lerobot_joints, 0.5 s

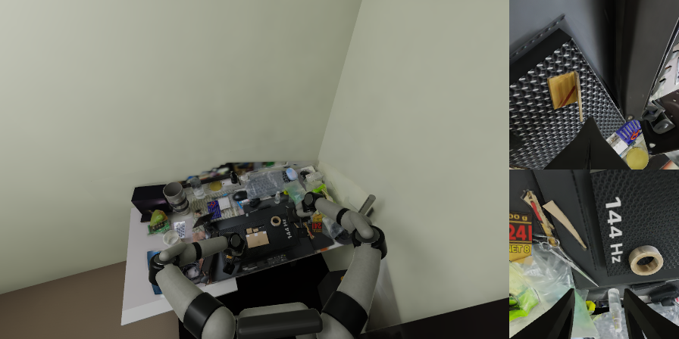R joints -85 39 -94 -76 -45 -43 -32, 468 -182 190, 18 0 -98, -1 100 0, 39. L joints -68 39 -92 -103 -65 -35 -72, 378 162 107, 31 42 -86, 26 83 49, 0. Camera -48 43 1222, 64 -4 -77, -8 -100 -2
{"right_j1.pos": -85.1, "right_j2.pos": 39.1, "right_j3.pos": -93.9, "right_j4.pos": -75.9, "right_j5.pos": -45.2, "right_j6.pos": -43.1, "right_j7.pos": -32.0, "right_grip.pos": 44, "left_j1.pos": -68.4, "left_j2.pos": 38.9, "left_j3.pos": -91.7, "left_j4.pos": -103.2, "left_j5.pos": -64.6, "left_j6.pos": -34.6, "left_j7.pos": -72.3, "left_grip.pos": 0}

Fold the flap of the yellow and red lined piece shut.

{"right_j1.pos": -85.1, "right_j2.pos": 39.1, "right_j3.pos": -93.9, "right_j4.pos": -75.9, "right_j5.pos": -45.2, "right_j6.pos": -43.1, "right_j7.pos": -32.0, "right_grip.pos": 45, "left_j1.pos": -66.8, "left_j2.pos": 38.9, "left_j3.pos": -92.5, "left_j4.pos": -102.6, "left_j5.pos": -67.2, "left_j6.pos": -34.3, "left_j7.pos": -71.7, "left_grip.pos": 0}
